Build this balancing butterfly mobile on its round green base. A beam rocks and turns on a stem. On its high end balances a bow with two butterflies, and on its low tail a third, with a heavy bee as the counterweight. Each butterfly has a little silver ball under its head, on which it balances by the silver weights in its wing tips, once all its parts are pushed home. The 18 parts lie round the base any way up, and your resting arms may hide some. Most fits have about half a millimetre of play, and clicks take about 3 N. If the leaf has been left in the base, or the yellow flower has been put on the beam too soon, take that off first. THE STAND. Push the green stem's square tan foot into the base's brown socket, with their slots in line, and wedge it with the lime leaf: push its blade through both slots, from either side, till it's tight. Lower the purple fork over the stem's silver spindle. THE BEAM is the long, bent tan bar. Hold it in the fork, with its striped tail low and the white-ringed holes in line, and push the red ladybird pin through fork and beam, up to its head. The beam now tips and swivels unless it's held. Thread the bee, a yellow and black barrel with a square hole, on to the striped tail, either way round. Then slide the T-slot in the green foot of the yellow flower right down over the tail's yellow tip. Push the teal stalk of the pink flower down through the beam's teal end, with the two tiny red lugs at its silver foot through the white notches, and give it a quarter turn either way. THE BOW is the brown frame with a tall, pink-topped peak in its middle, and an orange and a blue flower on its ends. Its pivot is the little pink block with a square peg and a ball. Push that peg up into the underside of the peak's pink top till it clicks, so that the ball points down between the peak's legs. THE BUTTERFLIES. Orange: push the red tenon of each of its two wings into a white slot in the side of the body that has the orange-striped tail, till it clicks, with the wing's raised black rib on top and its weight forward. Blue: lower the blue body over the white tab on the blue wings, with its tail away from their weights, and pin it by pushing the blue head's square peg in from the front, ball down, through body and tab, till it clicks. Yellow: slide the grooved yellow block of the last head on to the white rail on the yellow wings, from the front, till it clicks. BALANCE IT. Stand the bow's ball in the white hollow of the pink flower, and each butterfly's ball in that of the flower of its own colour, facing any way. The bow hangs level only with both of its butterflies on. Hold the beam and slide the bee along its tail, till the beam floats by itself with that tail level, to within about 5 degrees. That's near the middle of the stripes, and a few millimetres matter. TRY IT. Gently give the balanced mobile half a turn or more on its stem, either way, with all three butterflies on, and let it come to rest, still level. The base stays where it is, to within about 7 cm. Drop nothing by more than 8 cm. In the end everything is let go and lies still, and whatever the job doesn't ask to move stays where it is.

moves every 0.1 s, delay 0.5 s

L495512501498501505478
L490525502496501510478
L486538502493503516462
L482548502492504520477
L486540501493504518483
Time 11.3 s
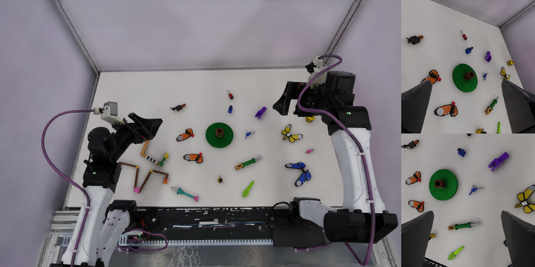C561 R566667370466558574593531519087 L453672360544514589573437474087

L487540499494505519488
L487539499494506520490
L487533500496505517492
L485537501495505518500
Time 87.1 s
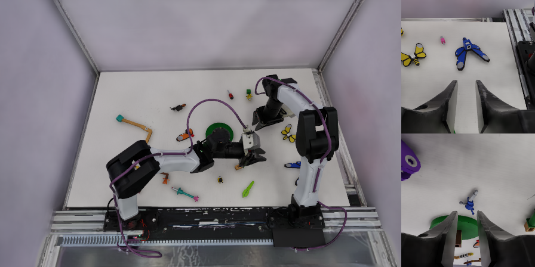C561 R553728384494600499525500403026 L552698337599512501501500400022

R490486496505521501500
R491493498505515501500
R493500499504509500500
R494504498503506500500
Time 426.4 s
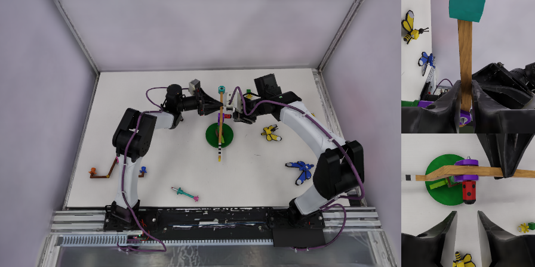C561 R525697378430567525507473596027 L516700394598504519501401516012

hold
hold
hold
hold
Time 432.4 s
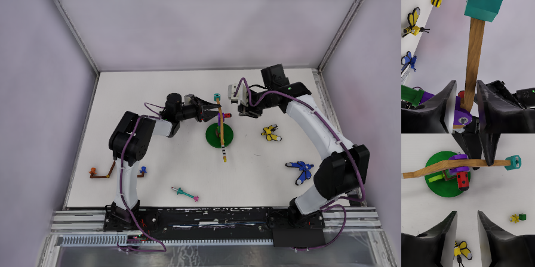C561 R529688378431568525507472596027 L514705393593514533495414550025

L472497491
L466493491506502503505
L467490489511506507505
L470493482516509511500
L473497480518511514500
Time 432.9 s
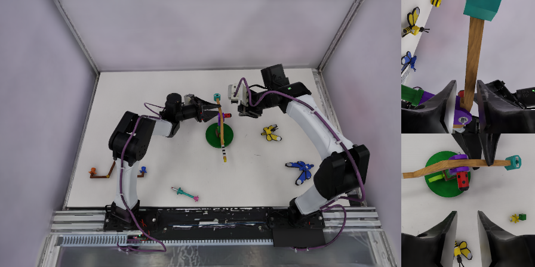C561 R529688379431568525507472596027 L511705391593514534495414551025

L478504477518513516500
L482513474517515518500
L482515474516515519500
L481512475517515519500
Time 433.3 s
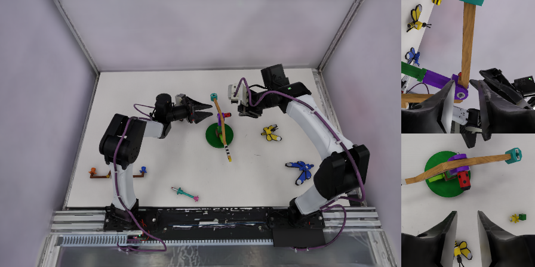C561 R529688379431568525507472596027 L501699390593514533500408540029

L482507476518516518500
L482505476519516517500
L483507474518517517500
L484509472517518517500
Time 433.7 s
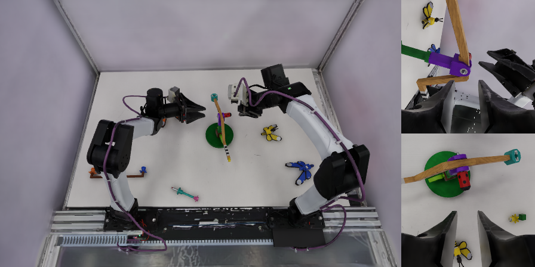C561 R529687379431568525507472596027 L496700383594523526518404521029

L485509471516518517500
L485509471516518517500
L486510471516518517500
L487511471516519518500
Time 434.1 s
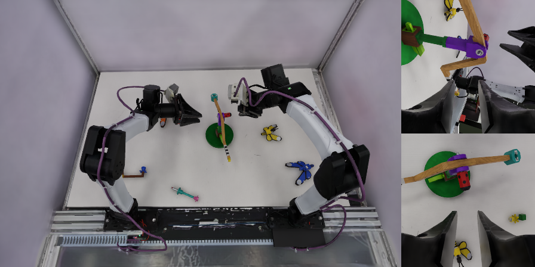C561 R529687379431568525507472596027 L492699377592534520535406497029

L487511471516519518500
L489512469516520518500
L489512467515520518500
L489511468515520518500
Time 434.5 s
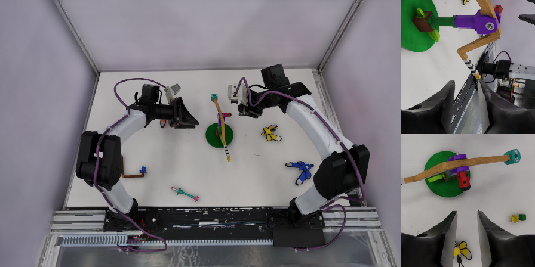C561 R529687379431568525507472596027 L489700371590542513544413478029

L490511469514520518500
L490511470514520518500
L490512470513520519500
L490512470513521519500
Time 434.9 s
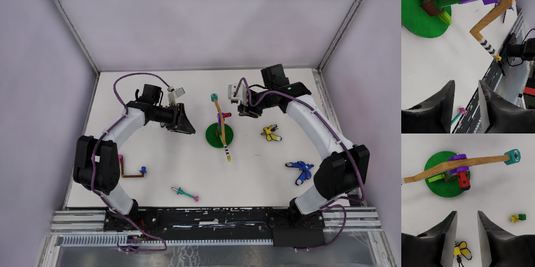C561 R529687379431568525507472596027 L486703363583555506551428453029

L490514470512521519500
L490515469511521519500
L489517469510521519500
L488519467510521520500
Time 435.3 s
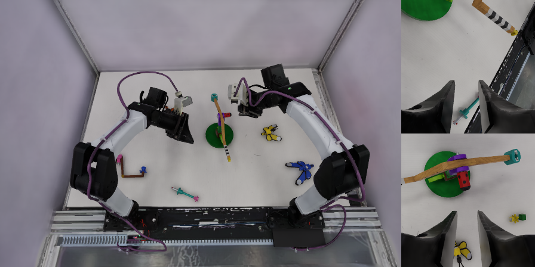C561 R529687379431568525507472596027 L485705355575567501549445433029

L487521466509521520500
L486523465508521521500
L486523466507521521500
L486523466507521522500
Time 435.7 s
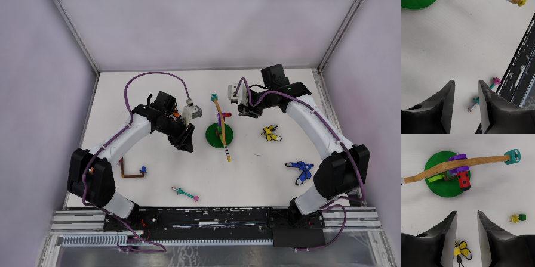C561 R529688379431568525507472596027 L486706348565576498540464416029

L485524466507521522500
L485523467507521522500
L484523468507520522500
L484522470507520522500
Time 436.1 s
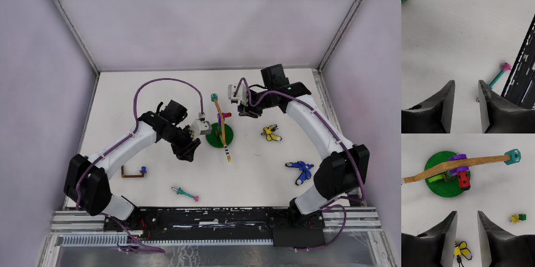C561 R529688379431568525507472596027 L486710339552585496525480405029

L484522470506520523500
L484521470506521523500
L484522471506521524500
L483525470506521525500
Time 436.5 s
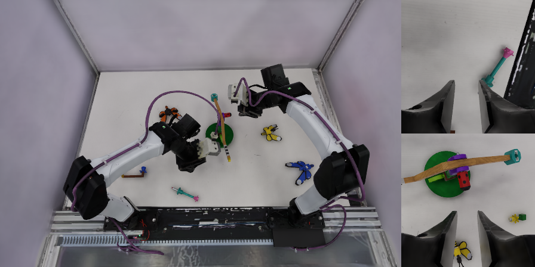C561 R529688379431568525507472596027 L487714329538592495505492400029

L482527473505519526500
L482525477505516525500
L482522482504513522500
L481517489503509518500
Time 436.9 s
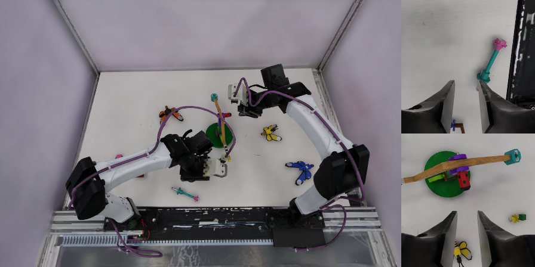C561 R529688379431568525507472596027 L488716322527596497486501401029

L482516493502506515500
L482516496501504514500
L482519495500503514500
L483520495500503514500
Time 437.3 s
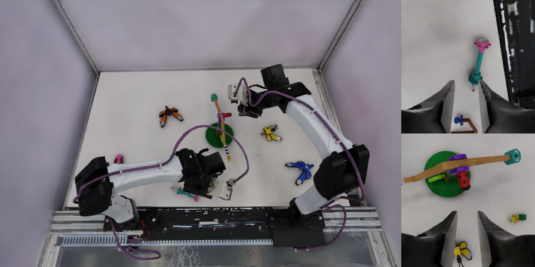C561 R529688379431568525507472596027 L489722313512599499466504406029

L483520494500503513500
L485519495500503512500
L485516496500502511500
L486514497500501510500
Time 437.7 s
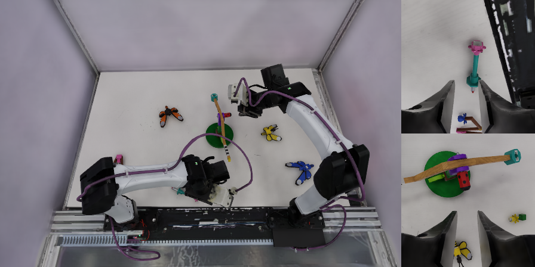C561 R529688379431568525507472596027 L488724312508600501462504408029

L485511498500501510500
L485511498500501510500
L484510498500501510500
L484510498500501510500
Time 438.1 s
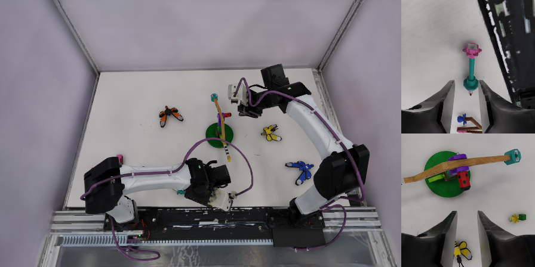C561 R529688379431568525507472596027 L488726311506600501460503408029

L485509498499501509500
L489505499499500507500
L492501499500500504500
L495499499
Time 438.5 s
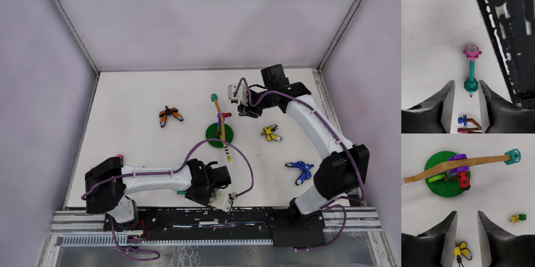C561 R529688379431568525507472596027 L488727311505600501460503408029

L498499500
hold
hold
hold
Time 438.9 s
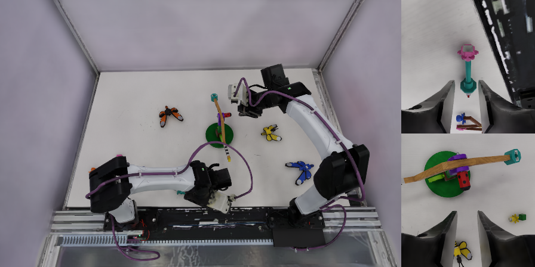C561 R529688379431568525507472596027 L485729311499600501459500409029

hold
L499508501
L499514501
L499519502500499500500
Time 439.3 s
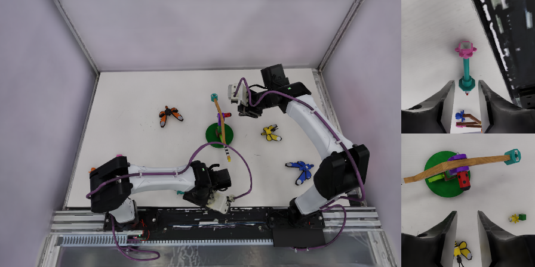C561 R529688379431568525507472596027 L484729311497600501459500409029

L503517504
L506516505
L507515504
L507513504
L507513504
L506513504
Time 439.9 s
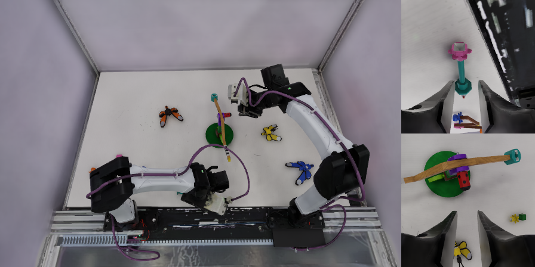C561 R529688379431568525507472596027 L482733310495600501459499409029

L505512504
L505509504
L505506504
L505504504
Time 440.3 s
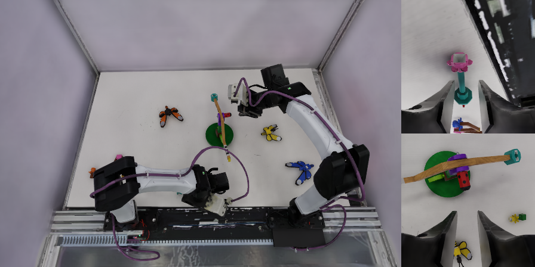C561 R529688379431568525507472596027 L483736310495600501459499409029

L504504503
L503503503
L502502503
L501500502
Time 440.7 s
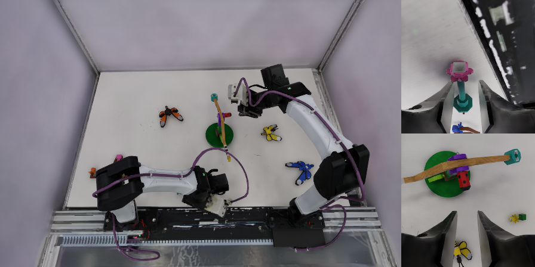C561 R529688379431568525507472596027 L483739310496600501459499409029

hold
hold
L500499500500500500471
L500499500500500500471
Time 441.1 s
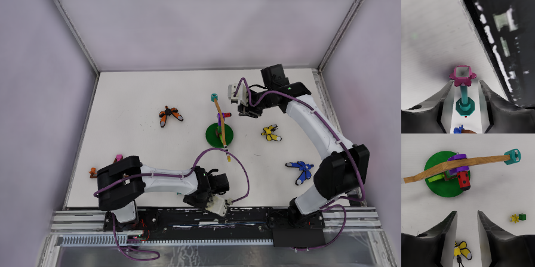C561 R529688379431568525507472596027 L484740311497600501459500409029

L500499500500500500480
L500499500500500500493
L500499500500500500493
L500499500500500500493
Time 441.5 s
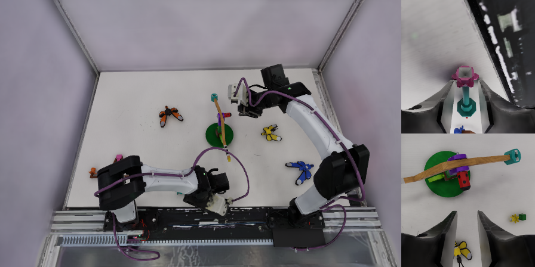C561 R529688379431568525507472596027 L484740311497600501459500409014

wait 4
R503498507498501504500 L500485500
R506497515497502507500 L499471500
R508495522495503511500 L498463512498498494493
R506489526495503514500 L499457524496496486493
R501483521497502515500 L498463528496495484493
R498479519497501516500 L500467529494496483493
R498479519497501517500 L505471527492498482493
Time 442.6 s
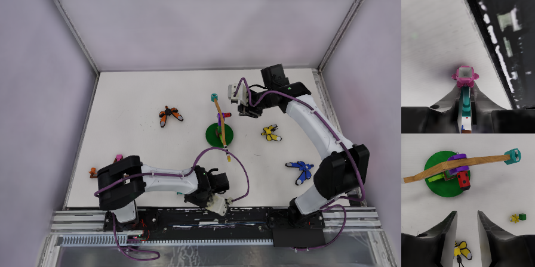C561 R530689380431568525509474596027 L483739311495600501459498409007

R498479519497500516500 L508475524492499482493
R500481520496501517500 L511472528493498479493
R501481520496501517500 L513470528493500477493
R500481517496501517500 L515470526494500478493
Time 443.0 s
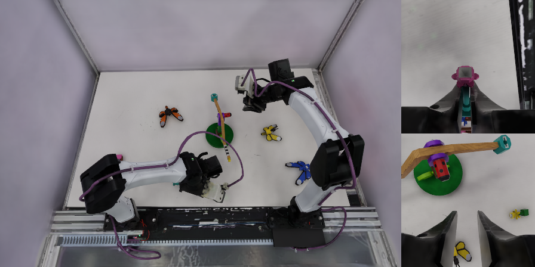C561 R534690387428564525516480597027 L480728320507600501467503406008

R500480518497501517500 L516469530494499477493
R500480518496501517500 L518469529494500477493
R499479517497500516500 L518471527494500478493
R499480517498500515500 L519473529493499478493
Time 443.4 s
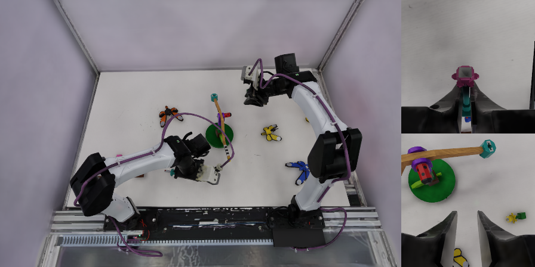C561 R536688395421556526522487597027 L479722332523597495475501403008

R500481514498500514500 L520475529492499477493
R499481512498499513500 L520476527492499478493
R498481509499499511500 L521474530493499477493
R497483505500498509500 L523472531493499476493
